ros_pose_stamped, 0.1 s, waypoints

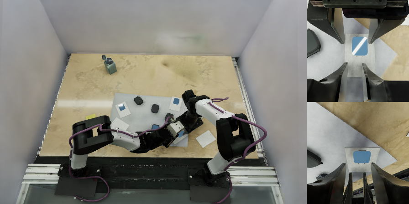R 232 -179 35, 0 3 -100, -78 -62 -2, 47. L 197 -131 34, 55 -67 -49, -78 -63 -2, 24. Camera -156 -34 966, 50 1 -86, 6 -100 2
right_pose: {position: {x: 0.2324, y: -0.1786, z: 0.0352}, orientation: {x: -0.900, y: 0.435, z: 0.004, w: 0.013}}
right_gripper: {position: 0.0475}
left_pose: {position: {x: 0.1974, y: -0.1308, z: 0.0336}, orientation: {x: 0.777, y: -0.379, z: 0.458, w: 0.210}}
left_gripper: {position: 0.0240}

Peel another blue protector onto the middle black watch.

right_pose: {position: {x: 0.2260, y: -0.1806, z: 0.0248}, orientation: {x: -0.899, y: 0.437, z: -0.001, w: 0.011}}
right_gripper: {position: 0.0468}
left_pose: {position: {x: 0.1924, y: -0.1337, z: 0.0299}, orientation: {x: 0.766, y: -0.372, z: 0.471, w: 0.229}}
left_gripper: {position: 0.0237}
